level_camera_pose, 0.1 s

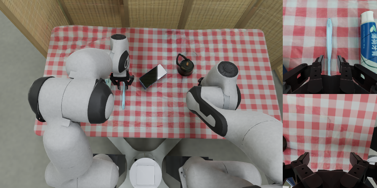R 294 928 278, 0 100 0, 5 0 -100, 85. L -105 1051 374, -1 91 -41, -100 -1 1, 30. Camera 1092, 0 95 30, 100 0 0
R574732319500600500505500400085 L474763344499591459400499501030

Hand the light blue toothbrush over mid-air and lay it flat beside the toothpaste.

R574732319500600499505499400085 L467744339500597474400500502030
